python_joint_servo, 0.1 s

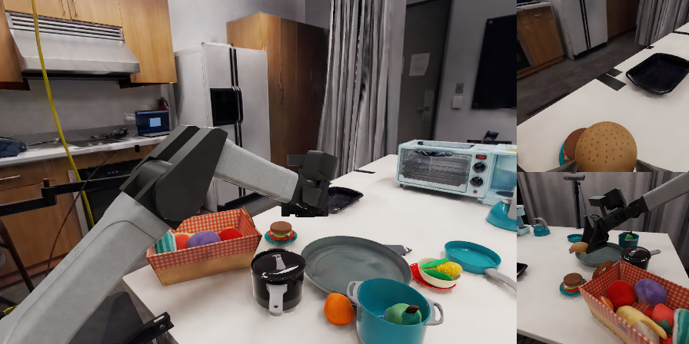R joints 4 143 114 2 -46 -18, 625 151 121, 57 75 -32, 79 -62 -4, 62. Camera 120 -319 423, 59 76 -26, 78 -62 -4
arm.servo_j([0.061, 2.490, 1.984, 0.032, -0.802, -0.309])
arm.gripper.move(0.062)

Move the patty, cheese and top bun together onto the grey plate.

arm.servo_j([0.107, 2.578, 2.104, -0.027, -0.869, -0.372])
arm.gripper.move(0.055)
